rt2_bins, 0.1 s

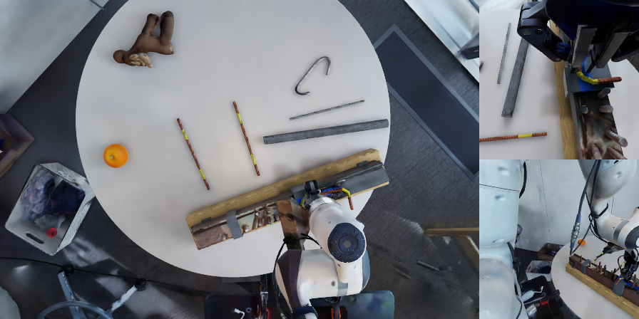R 527 44 149, 0 0 -100, -97 -24 0, 22. Camera 757 231 1100, -13 1 -99, 1 -100 -1

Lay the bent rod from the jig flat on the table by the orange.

0 128 128 128 128 128 128 199
